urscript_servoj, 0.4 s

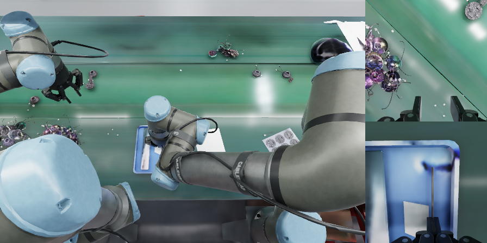R joints -23 -107 -123 -41 92 67, 309 67 24, 0 0 -100, -1 -100 0, 2. L joints -64 -86 -115 -70 90 -19, 445 388 190, 0 0 -100, 71 -71 0, 38. Camera -2 2 872, 45 -1 -89, -1 -100 1
servoj([-0.4077, -1.8590, -2.1393, -0.7126, 1.5981, 1.1634]) # right
rq_move(250) # right
servoj([-1.1190, -1.5056, -2.0155, -1.2211, 1.5792, -0.3379]) # left
rq_move(143) # left

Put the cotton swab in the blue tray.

servoj([-0.4084, -1.8679, -2.1426, -0.7018, 1.5982, 1.1628]) # right
rq_move(255) # right
